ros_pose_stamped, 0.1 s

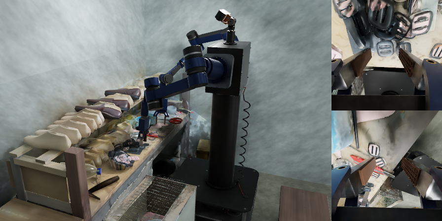R 454 -212 75, -3 23 -97, -89 -44 -7, 52. L 459 70 43, 8 0 -100, 7 -100 1, 57. Camera -350 1651 911, 36 -87 -34, -93 -38 0
right_pose: {position: {x: 0.4541, y: -0.2117, z: 0.0747}, orientation: {x: -0.846, y: 0.520, z: 0.075, w: 0.090}}
right_gripper: {position: 0.0519}
left_pose: {position: {x: 0.4588, y: 0.0700, z: 0.0428}, orientation: {x: 0.999, y: 0.035, z: 0.042, w: 0.002}}
left_gripper: {position: 0.0569}

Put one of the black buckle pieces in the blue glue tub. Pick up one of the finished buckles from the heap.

right_pose: {position: {x: 0.4574, y: -0.1490, z: 0.0742}, orientation: {x: -0.757, y: 0.637, z: 0.098, w: 0.109}}
right_gripper: {position: 0.0544}
left_gripper: {position: 0.0587}
